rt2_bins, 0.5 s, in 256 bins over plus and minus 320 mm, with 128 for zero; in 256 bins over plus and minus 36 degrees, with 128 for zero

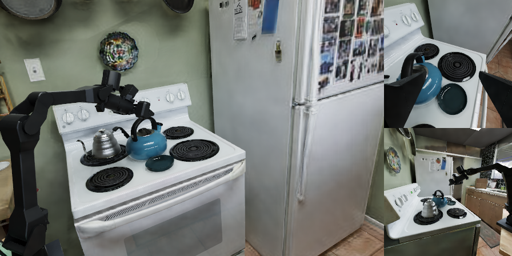R 485 237 254, 83 21 -51, 26 -97 3, 86. Camera 82 -663 543, 54 76 -36, 80 -60 -8

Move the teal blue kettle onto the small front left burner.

0 125 169 112 130 122 147 0
